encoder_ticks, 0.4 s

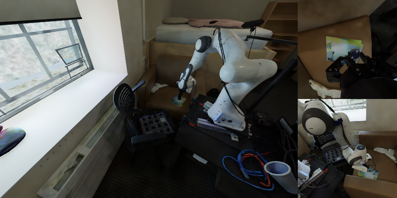R joints -46 67 1 -110 -18 176 -34, 380 -351 -212, -1 -1 -100, -10 100 -1, 45. Camera 117 684 618, 44 -63 -65, -82 -57 0
1520,2811,2061,802,1841,4054,1656,45

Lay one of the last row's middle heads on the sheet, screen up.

1498,2951,2079,966,1834,4026,1623,27
